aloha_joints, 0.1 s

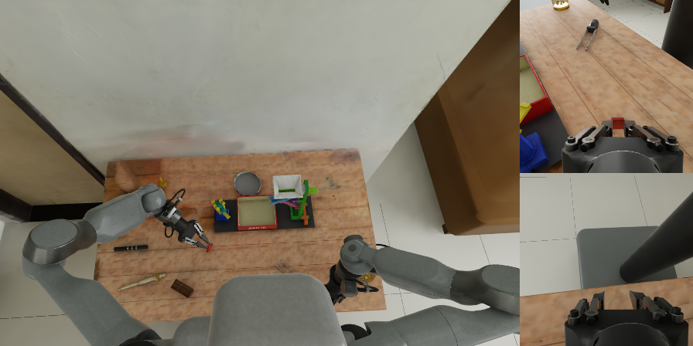R joints 61 15 -134 128 -22 36 -49, 136 -239 51, -35 20 -92, 10 98 18, 39. L joints 150 43 -77 -82 -42 -29 57, 353 158 56, -39 -61 -69, -84 54 0, 17. Camera 48 -18 1272, 44 -2 -90, -4 -100 0
[2.610, 0.753, -1.346, -1.431, -0.731, -0.501, 0.993, 0.19, 1.058, 0.257, -2.336, 2.237, -0.381, 0.627, -0.860, 0.44]

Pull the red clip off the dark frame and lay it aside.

[2.610, 0.730, -1.342, -1.427, -0.723, -0.523, 1.006, 0.00, 1.013, 0.372, -2.293, 2.220, -0.400, 0.653, -0.844, 0.45]
